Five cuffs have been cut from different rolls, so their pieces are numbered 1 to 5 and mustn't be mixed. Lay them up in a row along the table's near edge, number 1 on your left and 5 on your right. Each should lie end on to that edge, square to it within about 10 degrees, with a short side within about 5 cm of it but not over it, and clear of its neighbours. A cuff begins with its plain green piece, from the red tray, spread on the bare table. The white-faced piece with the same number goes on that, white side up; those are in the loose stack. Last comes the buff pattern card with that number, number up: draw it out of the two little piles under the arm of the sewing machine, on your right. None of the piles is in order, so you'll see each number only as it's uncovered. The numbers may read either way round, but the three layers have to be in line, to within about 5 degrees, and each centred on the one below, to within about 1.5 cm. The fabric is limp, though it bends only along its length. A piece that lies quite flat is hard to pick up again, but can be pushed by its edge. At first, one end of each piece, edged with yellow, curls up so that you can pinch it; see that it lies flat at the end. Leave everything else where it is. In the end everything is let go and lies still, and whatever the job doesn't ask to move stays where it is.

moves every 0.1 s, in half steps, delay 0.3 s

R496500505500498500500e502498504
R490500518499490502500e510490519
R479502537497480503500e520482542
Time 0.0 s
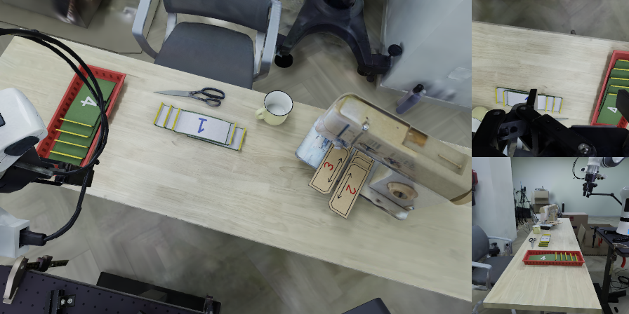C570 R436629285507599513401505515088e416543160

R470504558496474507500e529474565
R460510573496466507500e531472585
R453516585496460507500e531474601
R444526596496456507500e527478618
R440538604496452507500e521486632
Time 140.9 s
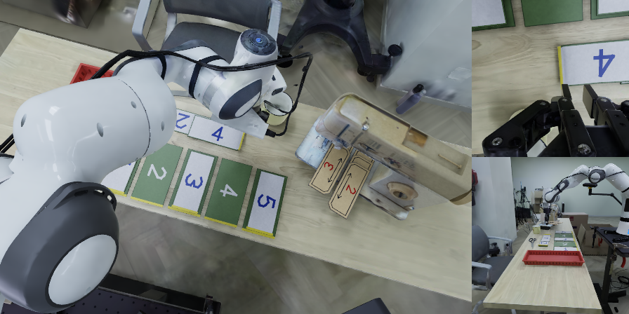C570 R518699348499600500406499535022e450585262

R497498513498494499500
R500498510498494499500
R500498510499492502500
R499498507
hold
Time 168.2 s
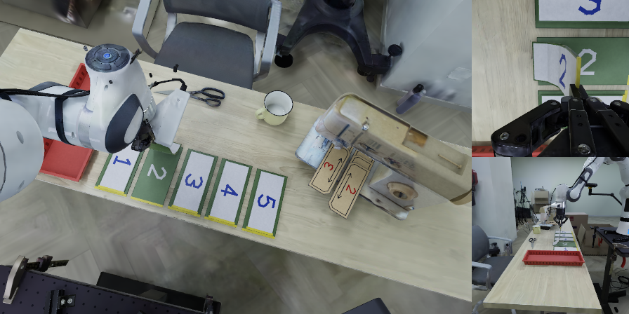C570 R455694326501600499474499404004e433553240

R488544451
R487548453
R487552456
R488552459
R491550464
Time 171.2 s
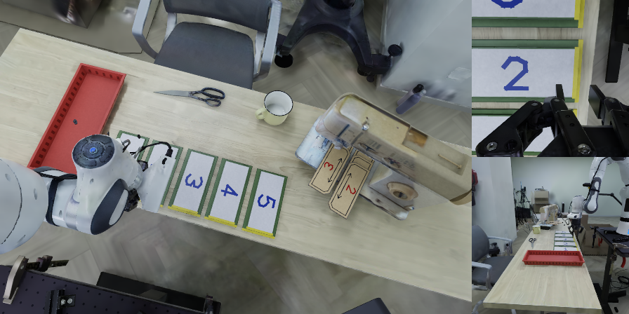C570 R447710299500600500474500403040e433552239

R501510498500500500516
R502504501500500500507
hold
hold
hold
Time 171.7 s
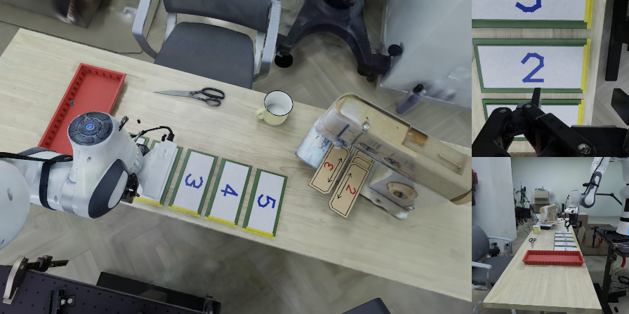C570 R448702303500600499474499403081e432548233

hold
hold
hold
R510502500500506500500e502502504
R533510498499518502500e507508511
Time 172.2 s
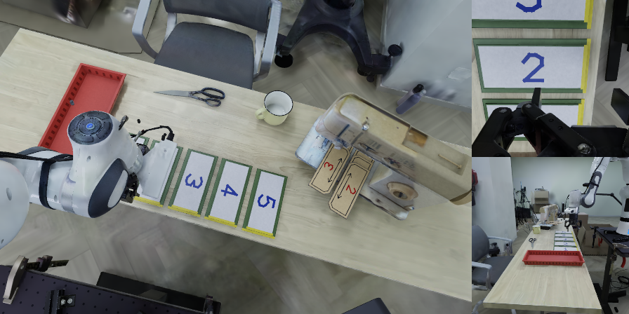C570 R449702303500600499474499403081e432549234

R565520494495532503500e515516523
R596530491491546505500e522526536
R624532486489558504500e530534543
R643534475489568504500e534542547
R659534465491576505500e537548549
R671530460493580505500e539556550
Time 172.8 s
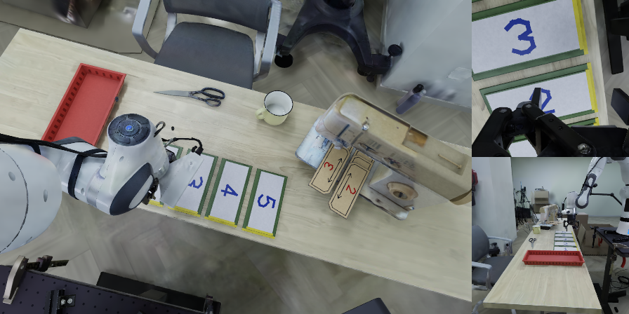C570 R468707300497600494442493419081e436553240

R679522456496582502500e540562549
R686512451500582500500e540564546
R687498453505576497500e541568542
R688484458511572493500e539568538
R680470468513564490500e536568532
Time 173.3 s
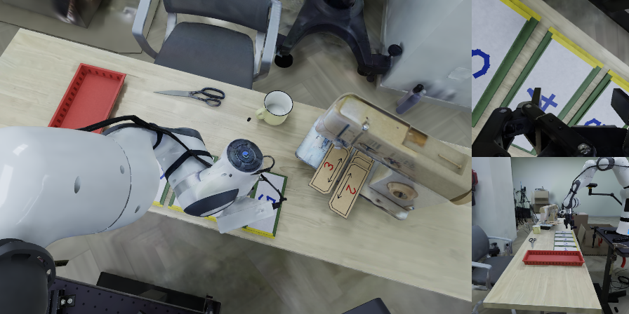C570 R515713287490599494402489484081e446567251

R670456477516556487500e534568528
R658446488519546487500e531564523
R639442498519536487500e530560517
R619442507517528488500e527556515
R595446514515520489500e521548509
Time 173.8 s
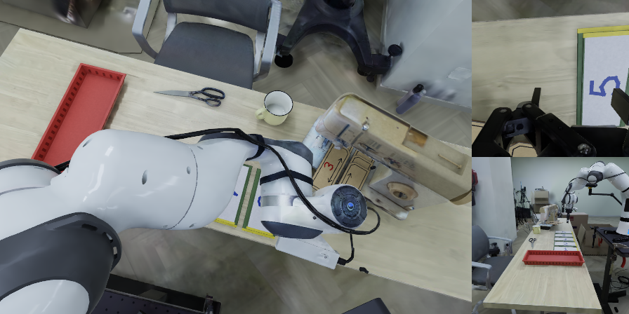C570 R562703279502599511408497540081e456582258

R571454517513512490500e515538507
R549468512509508495500e512528505
R529484506505504497500e509520502
R511498499e504510501
R503504497
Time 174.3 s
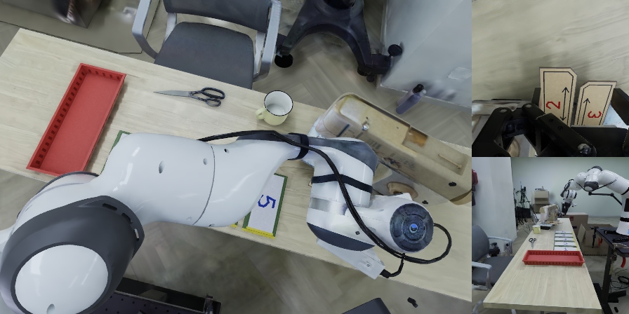C570 R585689282514596523416499554081e460592260

R501504496
R501504496
R501504496
R501504496
R501504498
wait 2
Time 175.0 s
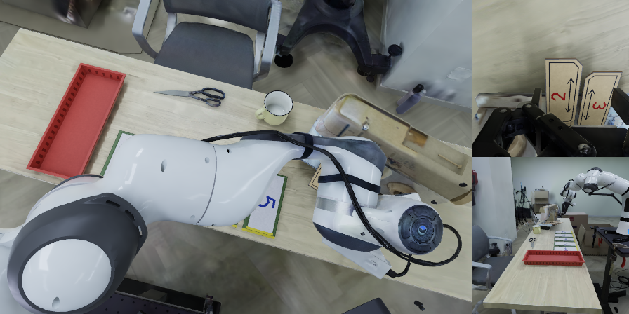C570 R586688282514596523416499555081e461595261

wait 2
R503524500
R503548500
R506570499
R507572504
R507564504
R506536502
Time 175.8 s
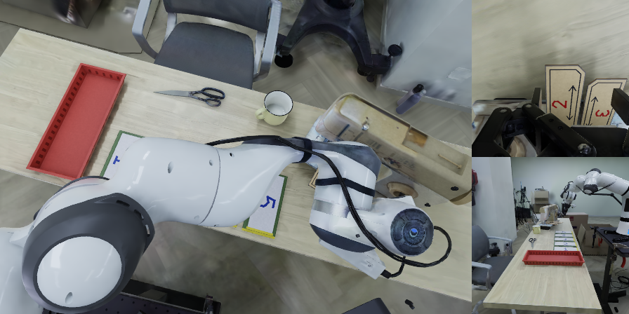C570 R586695282514596523416499555081e462597261

R506528505
R507528511
R506534508
R511526509
R510512516
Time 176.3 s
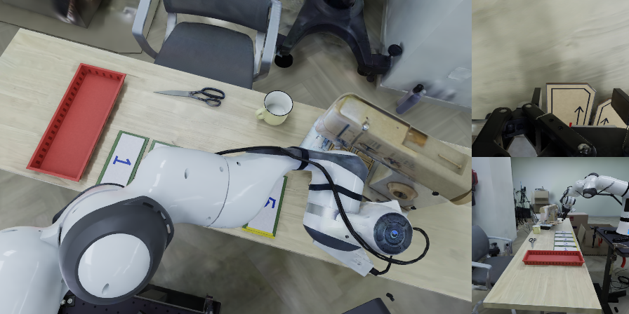C570 R587709283514596523416499554081e466605261

R510510513
R508514509
R508510509
R508506512
R507508511
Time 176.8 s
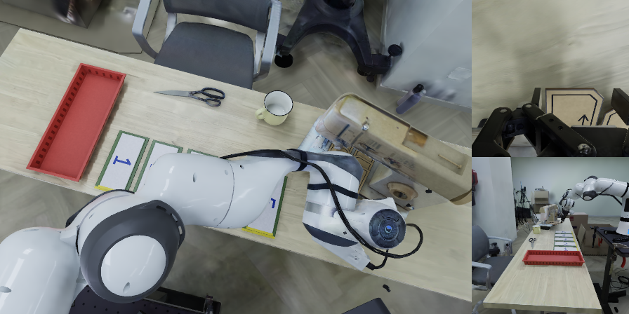C570 R589714285514596523416499555081e468610260

R508508509
R505504507
hold
R500498500499500502460
R500498500499500502460
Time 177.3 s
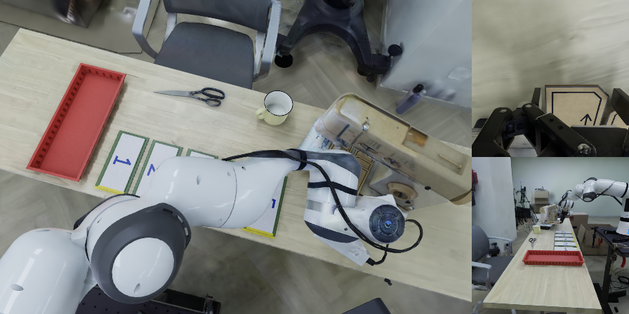C570 R591716288515596523416499555081e470613259

R500498500499500502460
R500500500500500500460
R500500500500500500460
R500500500500500500460
R490490484
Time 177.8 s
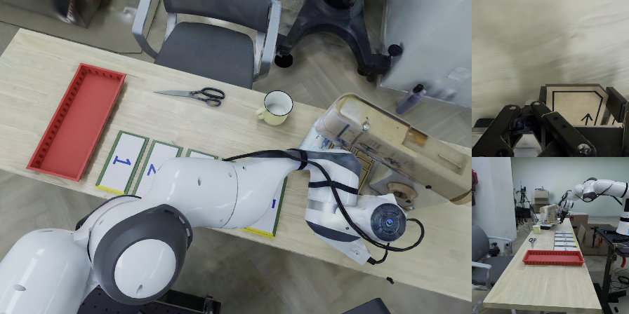C570 R591716288514596523416499555068e470613259

R480478468
R463476451
R455480447
R455490445
R445490463
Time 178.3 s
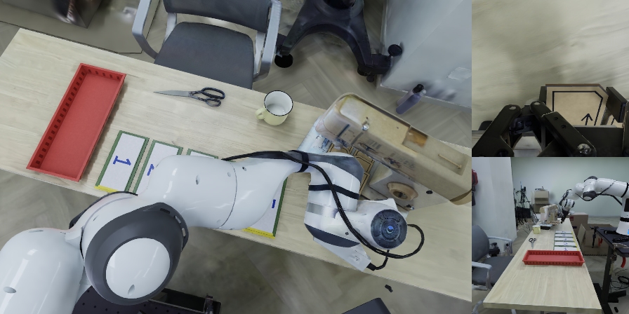C570 R588713282514596523416499555068e467608260

R434492479501496498490
R429494488
R432498498501496498490
R433500509500494500490
R433500515
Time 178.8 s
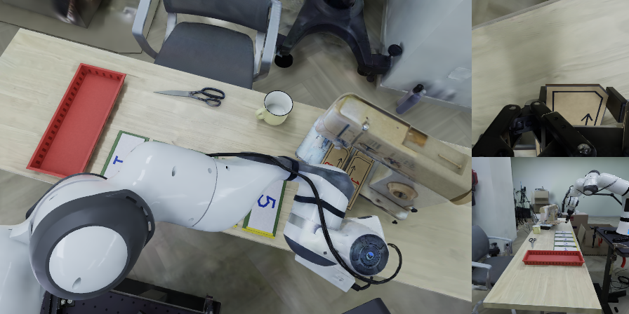C570 R575711274513596523415499553068e458599263

R432502513500496497490
R430502512
R433500512501496498490
R432500513500494500490
R432500513
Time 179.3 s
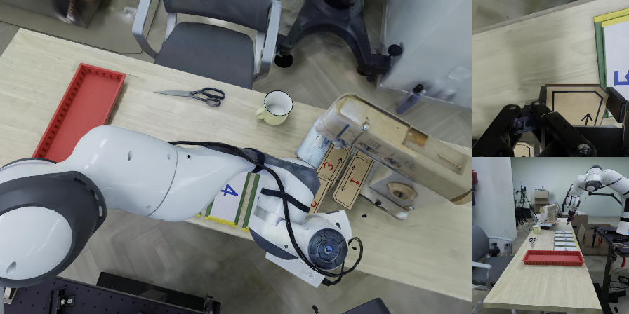C570 R555712277513596524413499550068e444591266

R433502512501496498490
R432502513
R432502513501496498490
R433500512
R433500512500496500490
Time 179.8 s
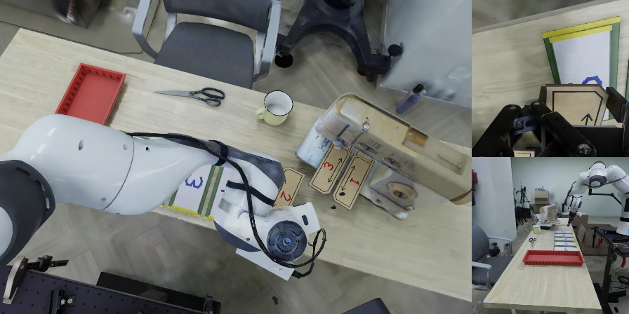C570 R537712281511596524411499546068e432585266

R432502513500494500490
R433502515
R434502513501496498490
R433502512
R433500512501496498490
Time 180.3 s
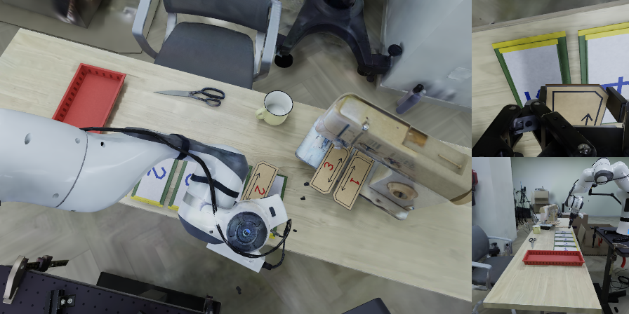C570 R519713285510596525409499542068e420580264

R433500512500496497490
R432502513501496498490
R432502513500496500490
R433502512
R434500513501496498490
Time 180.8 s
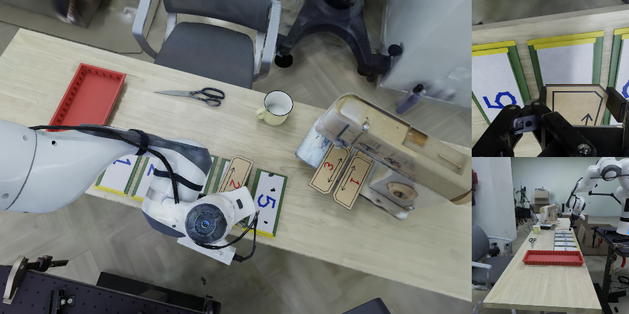C570 R501714289510596525408499538068e409576260

R434502513
R433502512501496498490
R433502512500496500490
R434502513500496500490
R436502512
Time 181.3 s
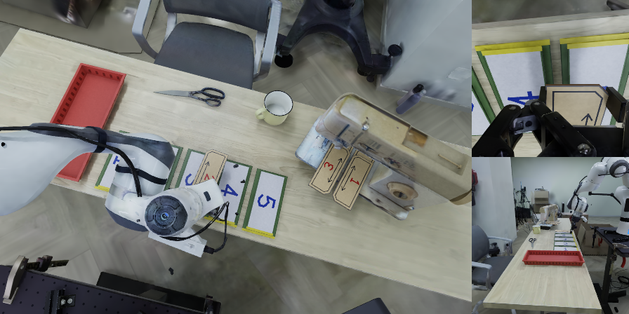C570 R484715293508596526406499534068e400572255

R434502513500496497490
R433502512
R436502512500498500490
R444502508500498500490
R464500506
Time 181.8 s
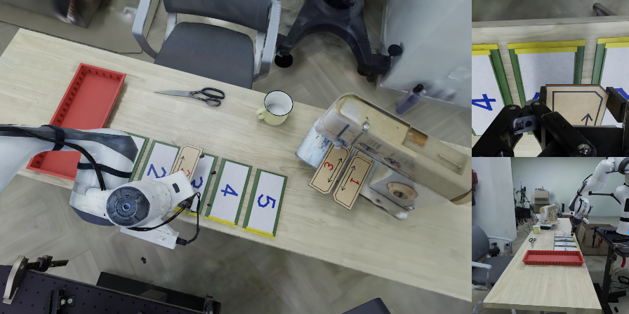C570 R466715298508596526405499530068e393570250

R471500504500498500490
R472500505
R475500505
R479500503501498498490
R489500501
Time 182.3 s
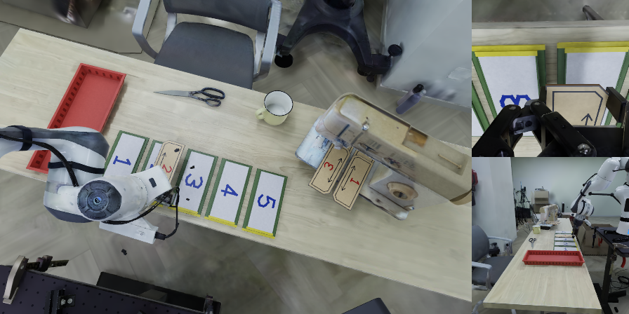C570 R455716300506596526404499528068e388569246

R493500502
R492500501
R486500501
R485500503
R485500503
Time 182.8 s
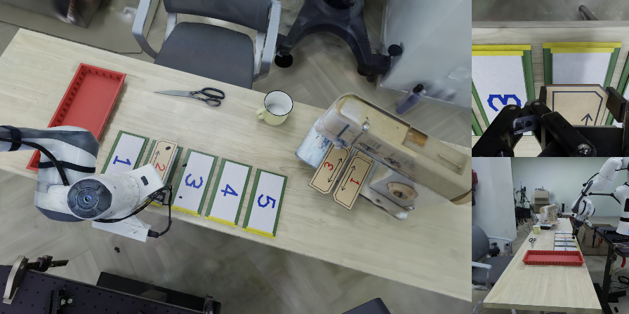C570 R451716301506596527404499527068e387568245

R493500502
hold
hold
hold
hold
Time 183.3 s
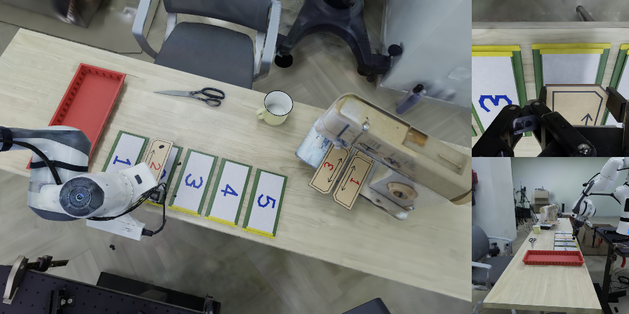C570 R448716301507596527404499527068e386570245

R500522497497498500490
R500546497494498501490
R501556498493500502490
R502546501494500501490
R499526502
R500518500
R500516500497500500490
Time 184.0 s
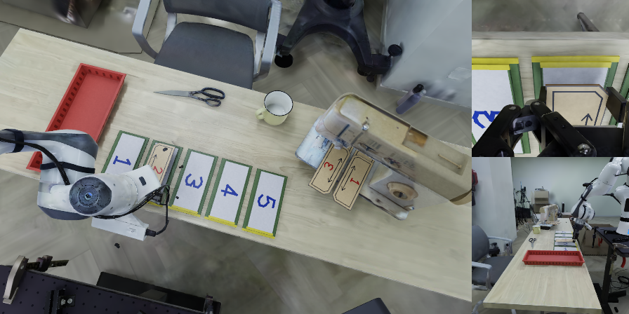C570 R448725301506597523404499526068e384575249

R502514501
R502510501
R500506500
R500502500500500500514
R500500500500500500512
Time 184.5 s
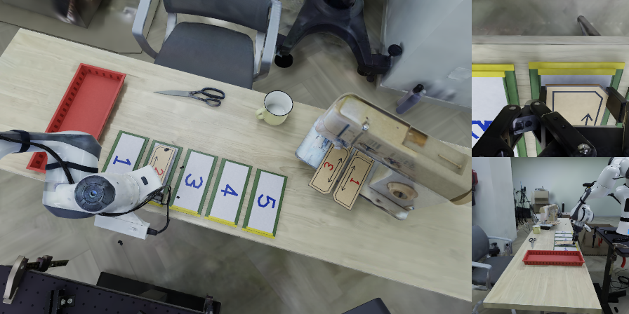C570 R448728301505598522404500526068e384578251

R500498500500500500512
R500498500500500500506
R502472501
R503446503
R503418518
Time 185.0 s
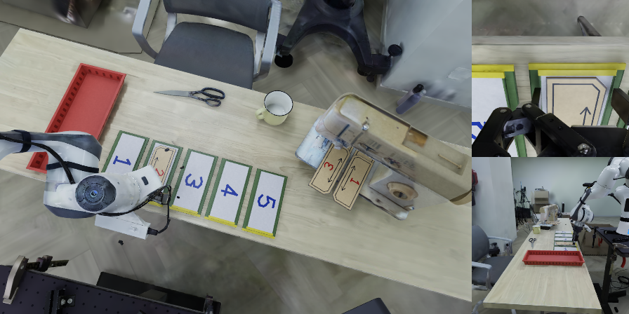C570 R448728301505597522404499526080e385576250

R506412531
R509424536
R509438530
R505470512
R500492500
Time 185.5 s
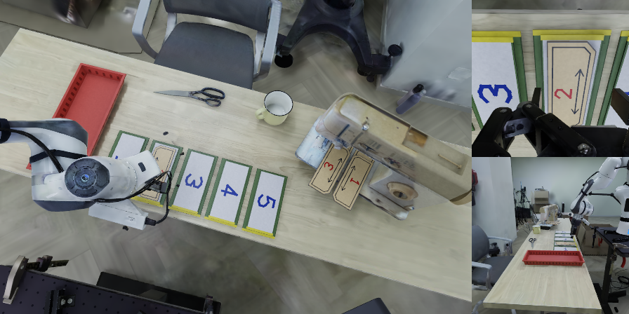C570 R450710308505597523403499526080e390566244

R498504493
hold
hold
hold
hold
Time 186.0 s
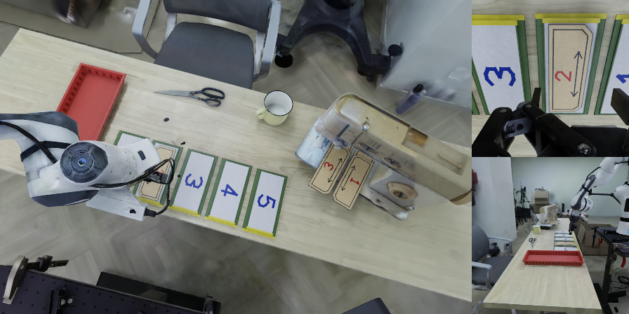C570 R450706309505597522403499526080e392562241

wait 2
R509498505500502500500e502502504
R533496522503506503500e510510516
R572490544506510502500e523518535
R617484563507512504500e540528552
R653478570510514503500e558536561
R684472564512514502500e573542566
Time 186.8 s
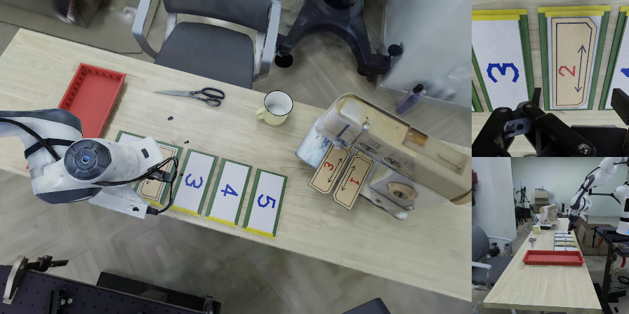C570 R457705314506597524405498531080e395564245

R711466550510514500500e587550564
R730462527508514499500e602554561
R743462501507512498500e616558552
R743466470503512497500e627560541
R735470445498510499500e633562524
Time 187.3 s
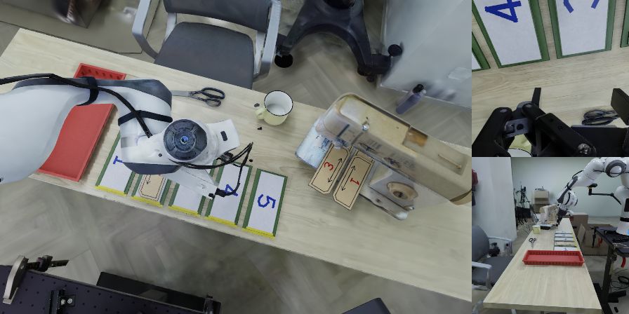C570 R508696327510594532411494544080e414575259

R716474422496506499500e633560509
R693482405493506499500e626558495
R664490397492504501500e615552484
R630496403492502501500e597546477
R598500413493502502500e579538474
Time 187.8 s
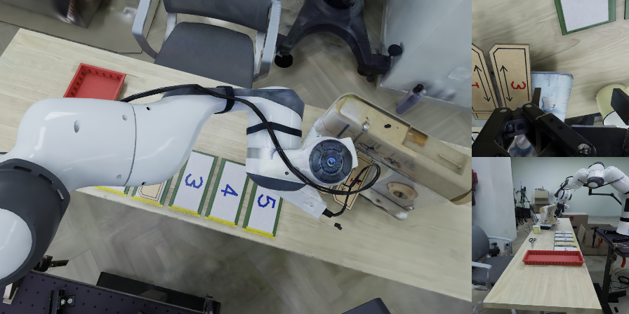C570 R568688309515594529415497553080e445589264

R567502431493502502500e558526478
R538502461e533516486
R513500487e512506495
hold
hold
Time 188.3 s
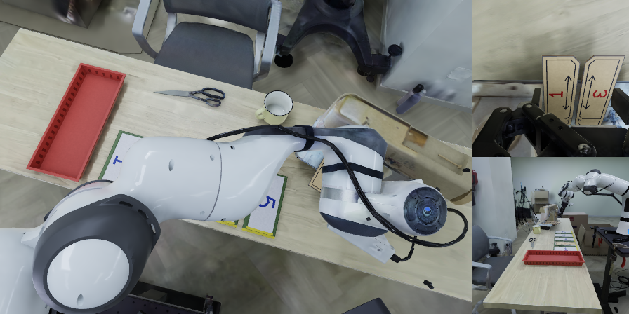C570 R591688289514596524416499554080e464598260

R504500493
R504500493
hold
hold
hold
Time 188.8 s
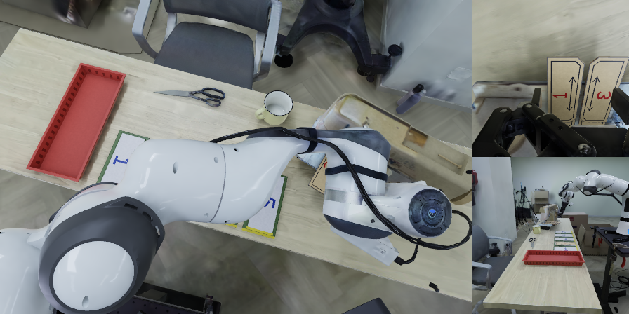C570 R591688288514596523416499554080e466599260

R501524498
R503548497
R507570495
R508570496
R508566496
R508566496
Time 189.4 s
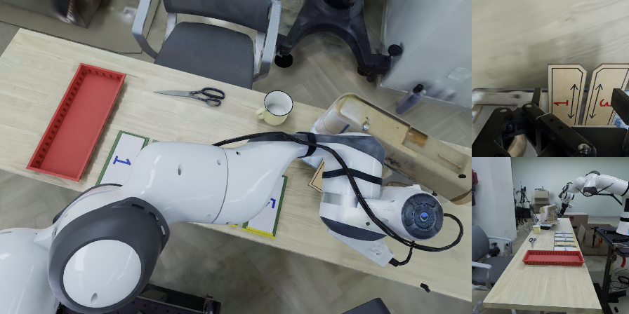C570 R591697287514596523416500554080e467603260

R508564496
R506538499
R506530502
R508528506
R507530504
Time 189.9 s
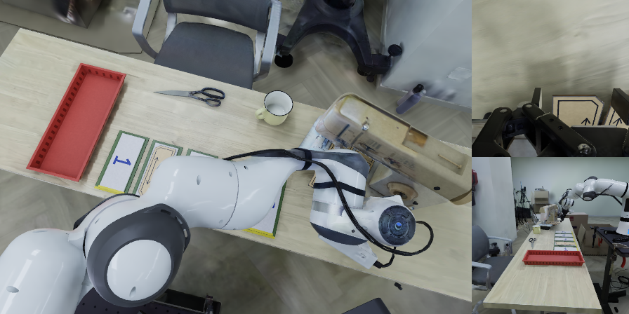C570 R592714286514596523416500555080e471612259

R511516506
R510500513
R508500515
R508504509
R505502504
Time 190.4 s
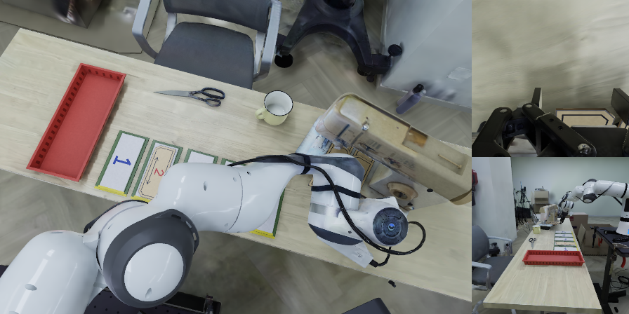C570 R594718288515596524416499554080e473616257

hold
R497500500
R492498504
R488498505
R488498505
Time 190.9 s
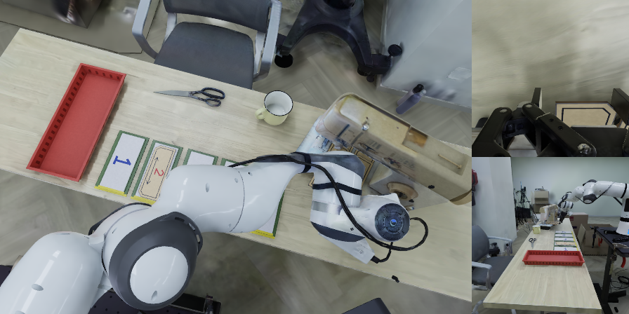C570 R595718289515596524416499554080e473617257

R491498505
R491498505e500486500
R493498502e501488498
hold
R504496495499500502494
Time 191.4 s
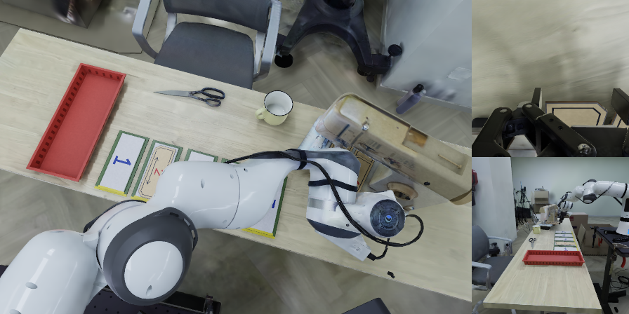C570 R592718291515596523416499554080e472616258

R507494495499500502494
R505494497
hold
hold
hold
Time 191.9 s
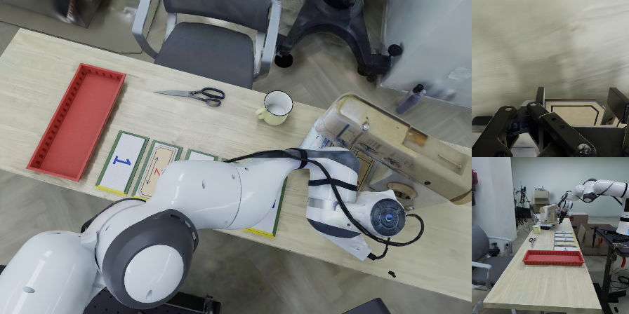C570 R593717290514596523416499554074e472615258

hold
hold
R503500503
R508500506
R510500510
R511498512
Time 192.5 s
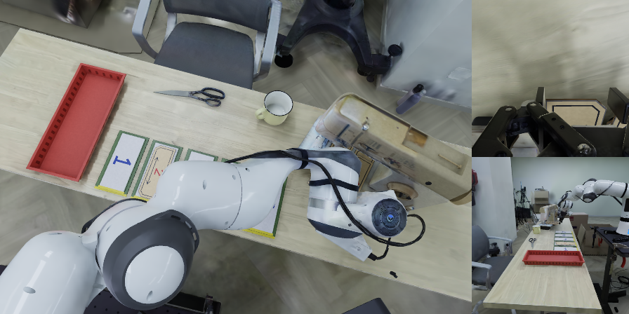C570 R593717291514596523416499554074e473615257

R508498509
R508498509
R508500509
R506498508
R503500503
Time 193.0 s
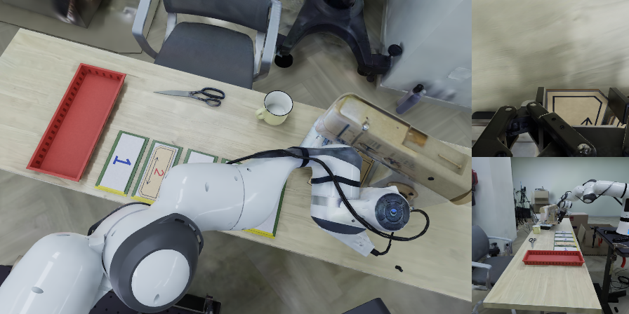C570 R595717293514596523416499554074e474616256

R500500500
R499500502500500500460
R499500502500500500460
R499500502500500500460
R500500500500500500460e504492495
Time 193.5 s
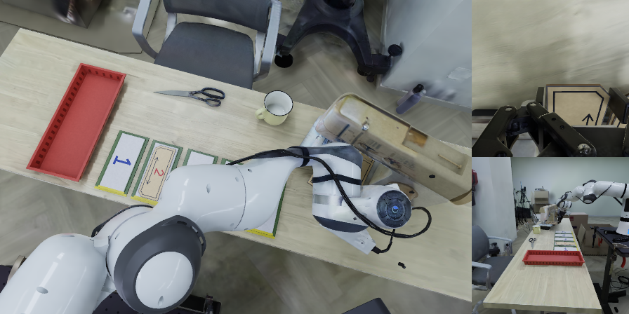C570 R595717294514596523416499554071e475617256

R500500500500500500460e504492495
R500500500502500501460
hold
hold
hold
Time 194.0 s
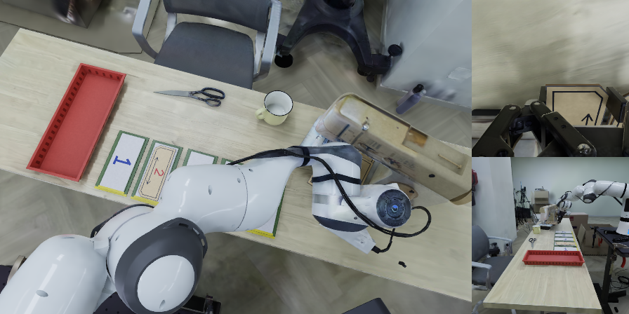C570 R595717294514596523416499554068e475616255

hold
R489490485
R479480469
R467478449
R461484444
R460492438
R455490445
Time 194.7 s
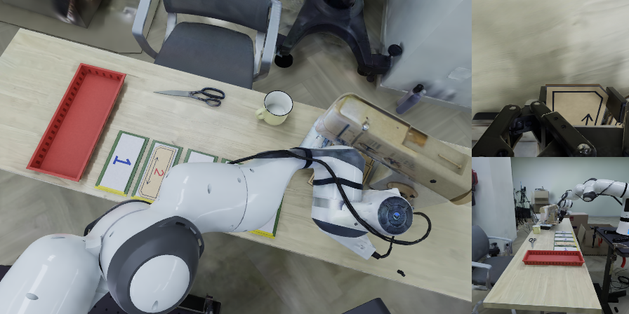C570 R592714289513596524416498554068e473611257

R448486449
R447488451
R441492471500498497490
R433496494
R429496504498496499490
